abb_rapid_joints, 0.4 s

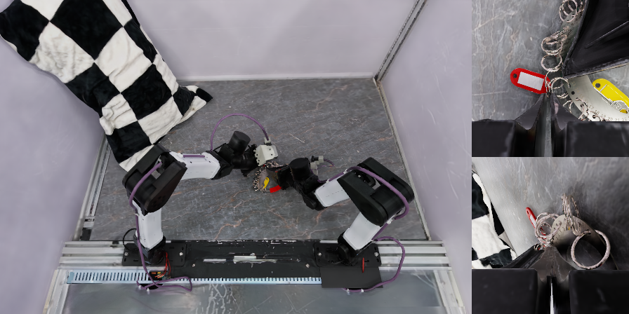R joints 34 97 20 41 7 95, 297 -83 15, 73 37 -57, -52 -24 -82, 0. L joints -43 109 56 12 19 28, 309 -39 25, 30 -72 -62, -95 -25 -16, 3. Camera -167 14 956, 48 3 -88, 1 -100 -3
T_ROB_R: MoveAbsJ [33.7,96.7,20.4,41.0,6.7,94.8], vmax, fine, tool0;
T_ROB_R: g_MoveTo 0.0;
T_ROB_L: MoveAbsJ [-43.0,108.9,55.7,12.1,18.6,28.2], vmax, fine, tool0;
T_ROB_L: g_MoveTo 3.2;

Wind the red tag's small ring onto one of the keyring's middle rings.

T_ROB_R: MoveAbsJ [33.9,96.9,20.0,39.0,7.0,94.8], vmax, fine, tool0;
T_ROB_L: MoveAbsJ [-39.7,112.1,45.2,39.2,27.5,24.7], vmax, fine, tool0;
T_ROB_L: g_MoveTo 0.0;
